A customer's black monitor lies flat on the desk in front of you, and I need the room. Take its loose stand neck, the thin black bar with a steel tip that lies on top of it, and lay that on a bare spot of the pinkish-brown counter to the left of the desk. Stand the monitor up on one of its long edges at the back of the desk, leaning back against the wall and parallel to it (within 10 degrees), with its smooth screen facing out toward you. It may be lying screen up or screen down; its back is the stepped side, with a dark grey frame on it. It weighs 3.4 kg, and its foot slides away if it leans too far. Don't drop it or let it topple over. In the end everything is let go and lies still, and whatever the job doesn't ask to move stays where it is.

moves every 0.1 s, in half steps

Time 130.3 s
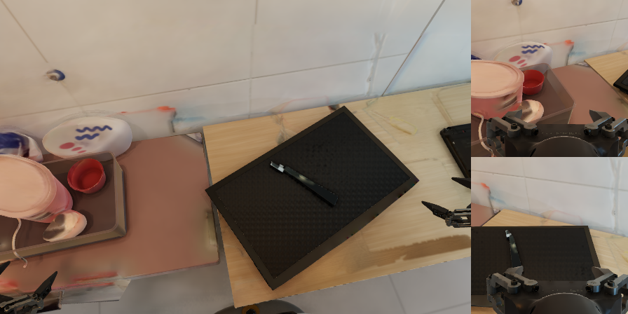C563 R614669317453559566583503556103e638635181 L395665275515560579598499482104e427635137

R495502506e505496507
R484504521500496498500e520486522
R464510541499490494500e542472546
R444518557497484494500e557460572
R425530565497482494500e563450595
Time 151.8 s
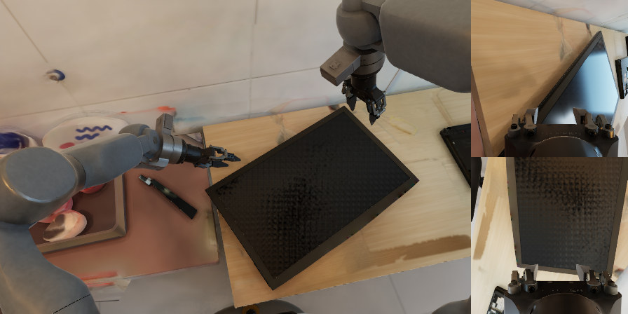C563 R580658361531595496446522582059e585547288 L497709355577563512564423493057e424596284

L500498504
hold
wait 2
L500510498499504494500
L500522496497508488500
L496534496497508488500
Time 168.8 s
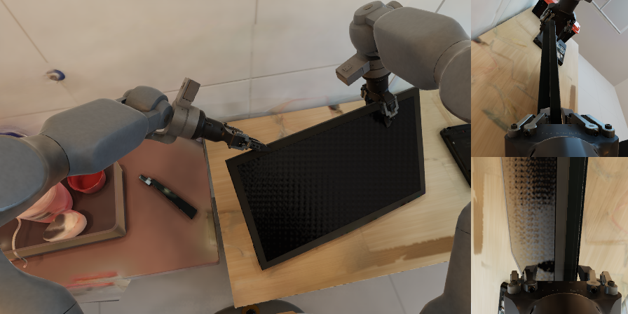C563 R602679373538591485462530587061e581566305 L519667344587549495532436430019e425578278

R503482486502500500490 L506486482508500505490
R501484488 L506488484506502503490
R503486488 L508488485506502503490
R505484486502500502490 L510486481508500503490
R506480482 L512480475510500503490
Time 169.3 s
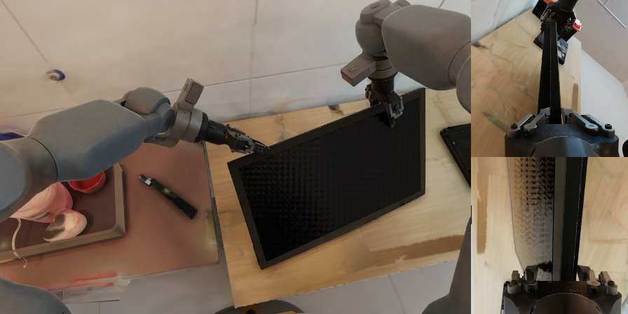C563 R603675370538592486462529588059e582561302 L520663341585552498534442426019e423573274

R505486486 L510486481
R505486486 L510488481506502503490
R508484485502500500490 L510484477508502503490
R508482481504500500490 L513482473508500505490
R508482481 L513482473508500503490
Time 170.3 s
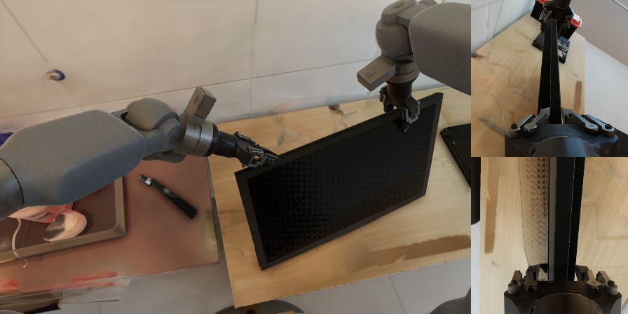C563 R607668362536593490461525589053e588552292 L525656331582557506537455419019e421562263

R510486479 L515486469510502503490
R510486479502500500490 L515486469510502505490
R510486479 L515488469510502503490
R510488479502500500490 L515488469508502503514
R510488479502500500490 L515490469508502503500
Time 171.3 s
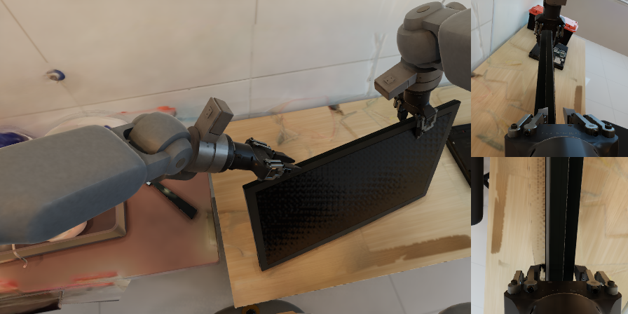C563 R610663354534594493461521589050e593545282 L531644324581557516539469413025e420554253

L494514499
R502498496 L498524480497502506500
L495528485496502504500
L495528485496502504500
L495528485495502506500
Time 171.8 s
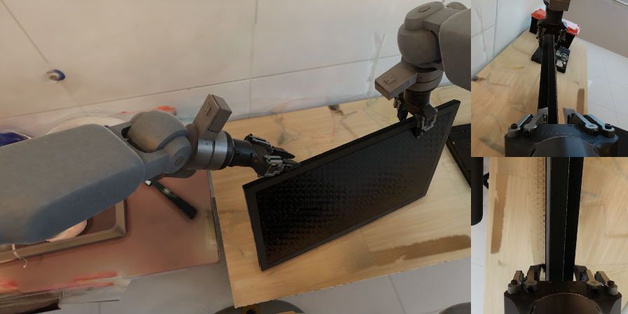C563 R610663354534594493460521589050e593545282 L531644325581557517539470413025e420554253

L495526485495500506500
L497520490
L499514492
L498508496
L498504498
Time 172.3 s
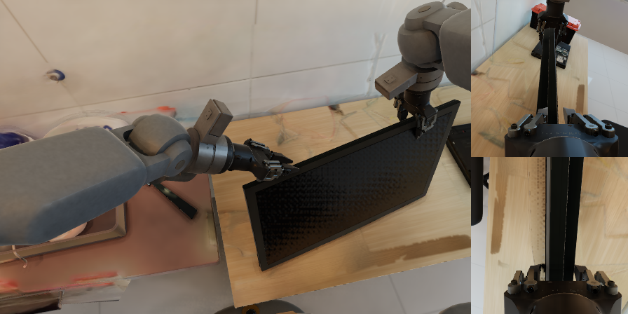C563 R610663354534594493460521589050e593545282 L530646323580558516540469414025e420554253

hold
hold
hold
R502500498 L500502500497504506520
R503498494 L500504502497506510520
R505494488 L502498504494508518534
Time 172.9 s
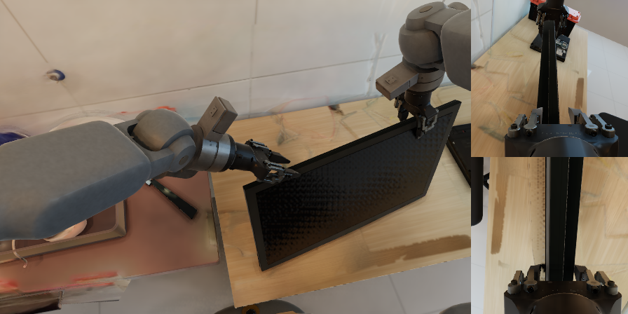C563 R610663353534594493461521590050e594544281 L530648322576564511539469413046e423552254

R508492483 L502496498491510525524
R510490477 L509494493493510529524
R512488475 L511496487495508530513
R508494483 L509494491498506518507
R507494487500500498490 L509496489499504510500
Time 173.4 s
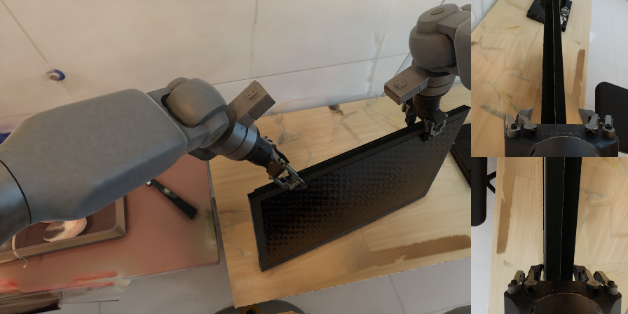C563 R612660349534594493461520590047e595542277 L532649319561579502539472412074e436545254

R508494483 L508506483499504512500
R510492481 L514506477498504516500
R505496486 L510502485499502510500
R505496488 L509502489501502506500
R505496488 L507508487501502506500
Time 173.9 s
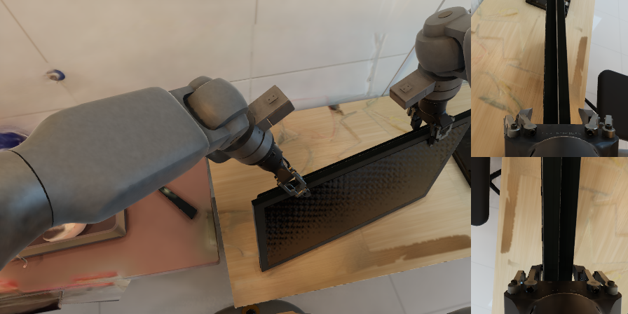C563 R614659345534594493461521590046e596540274 L534651315553585500540475412074e442542254

R505496488 L510510481501502506500
R505498488 L508508485501502506500
R505498490 L507506487
R505498492 L507506489502500502500
R503498492502500500490 L505506488
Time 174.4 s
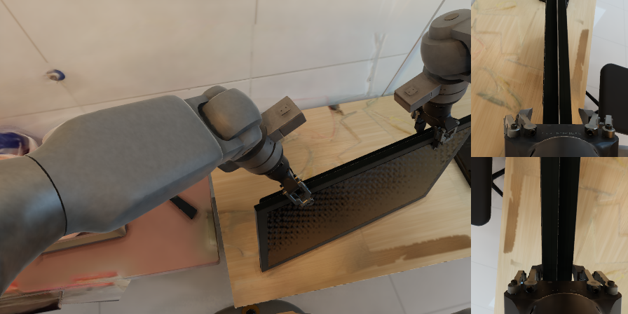C563 R615658343534594494461520590045e597539271 L535653312550587501540478411074e445540253

R503498494 L507506489504502500500
R503498494 L507504493e492504501
R502498496 L507504491e490506503
R502498496 L505504492502500500500
R502498496 L505506492
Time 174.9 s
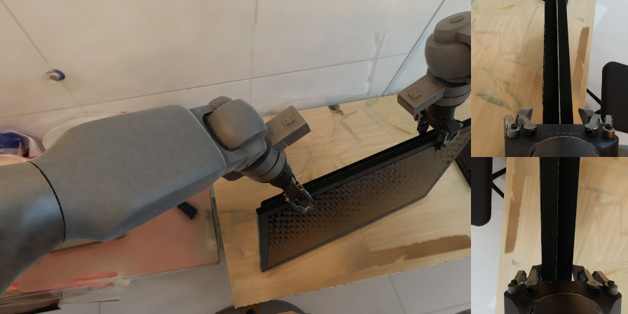C563 R616657341534594494461520590044e598539269 L536655310549587502540480410074e445541253

L505502494
R502500498 L504502496
L504504496
R502500498 L507506495502500500500e489506505
R502498498 L507506493e489508507
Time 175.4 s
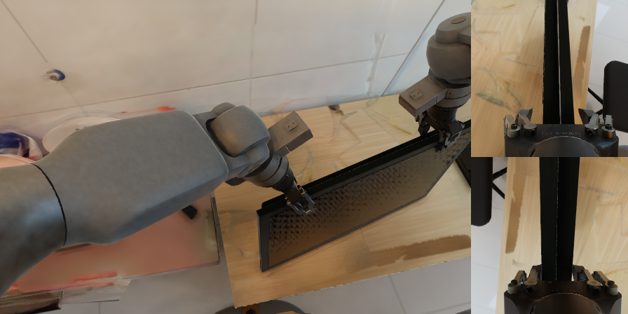C563 R616657341534594494461520590044e598538269 L537656309548588503540482410074e444541253

R502498498 L505504492
L502504496500500500494
L502506498500500500494
L504504498
hold
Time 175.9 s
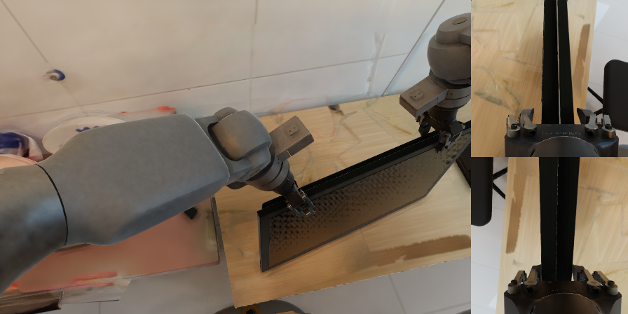C563 R616657340534594494461520590044e599538268 L537658308548588503540482410068e444541254

hold
hold
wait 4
L500498500500500498460
L500498500500500500460
L498500500500500500460
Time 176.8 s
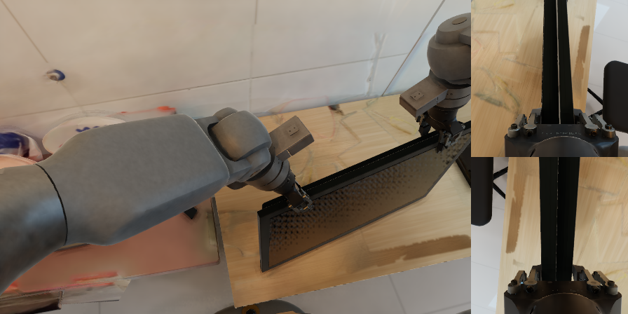C563 R616657340534594494461520590044e599538268 L537658308548587504540482410043e444542254

L500500500500500500460
L500500500500500500460
L500500500500500500460
R503498494502500502490 L503496494502500500490
R505496488504500502490 L505494488504500502490
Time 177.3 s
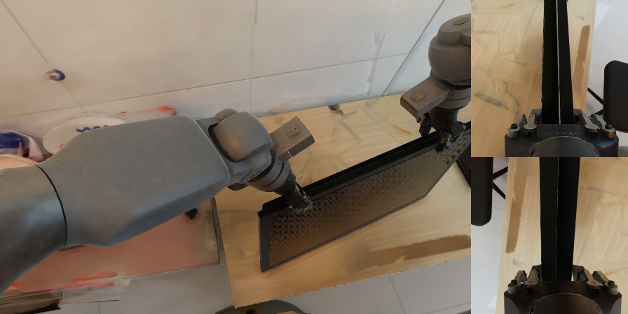C563 R616657340533594495461519590044e599538267 L538657308548588504540483410043e444541253

R508492481508500503490 L508492481508500503490
R508490479508500503490 L508490479508500503490
R508492483506500503490 L508490483506500503490
R507490487506500503490 L508490485506500503490e493496487
R507488487508500503490 L509488487506500503490e489498489
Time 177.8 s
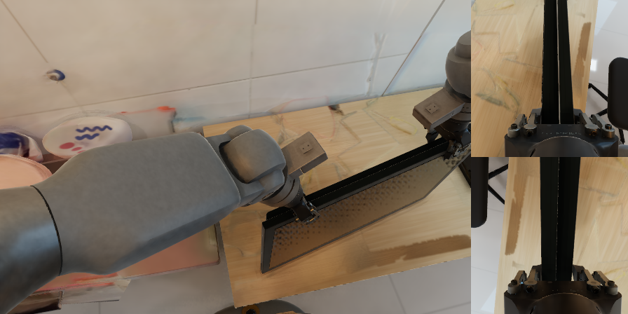C563 R618656335531595500460513591044e603536259 L539657303545589509540489409043e445538249

R507488487508500503490 L509486487506500501490
R507486491506500503490 L509486491506500501490
R507486495506500501490 L507484493506500501490
R508484499508500501490 L508484497508500501490
R508484501508500501490 L508484499508500499490
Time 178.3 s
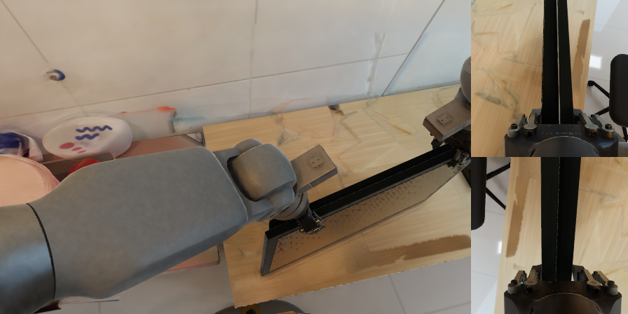C563 R619656331528596502460510591044e606535253 L540656299543590511540492409043e446537247

R508484503508502501490 L510484501506500499490e493498491
R508484505508500501490 L510484501506500499490
R507484509506500499490 L510484505
R505482509 L508484505506498499490
R507482509506500499490 L508482505506498499490
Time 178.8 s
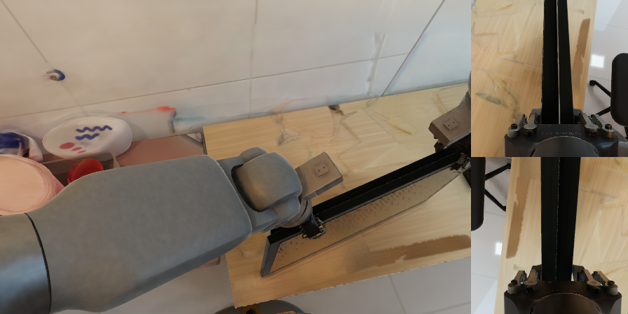C563 R619655329527596504460508591044e607535249 L541655297542590513541494409043e446536245

R508480505508502501490 L510480503506500499490e495498491
R510480505508502501490 L512482503508500499490
R507482507508500499490 L510484505506500499490
R507484509508500499490 L508482505506500499490
R507482507508500501490 L508482505506500499490
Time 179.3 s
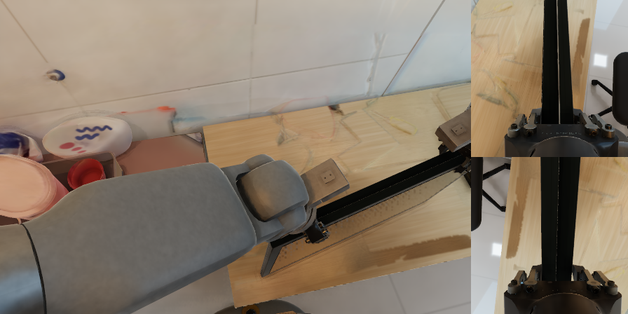C563 R620654327526596506460505592044e608535245 L541654295541590515540497409043e446536244

R507482509506500501490 L509482507506500499490
R507482511506500499490 L509482507506500499490
R507482511506500499490 L509484507506498499490
R505484511506500499490 L509484509
R505484513 L507486511e492502501
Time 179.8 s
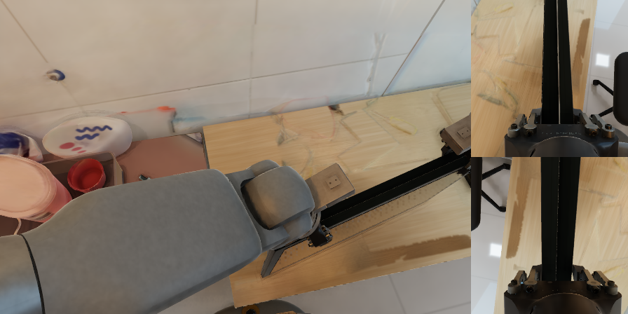C563 R621654326526596507460504591044e609535243 L542654294540590516541498409043e447535242

R505486515 L505486513e490504503
R505484515 L507486513
R505484515 L507486513
R505486513 L505486513
R503490510 L505488509
